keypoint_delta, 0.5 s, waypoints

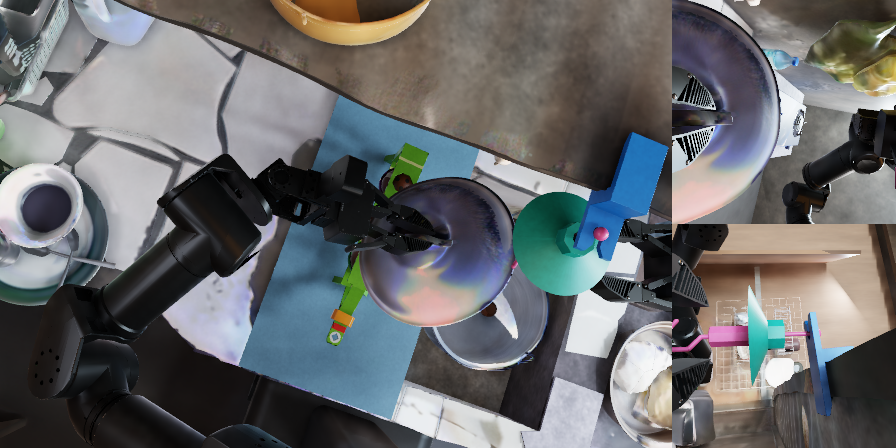R 375 658 55, -97 -23 9, 8 5 100, 42. L 229 868 98, 94 25 -25, -21 -18 -96, 14. Camera 1380, 12 98 13, 99 -12 0

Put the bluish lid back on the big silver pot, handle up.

R500500500500499496500500505 L513491484498495496496490469
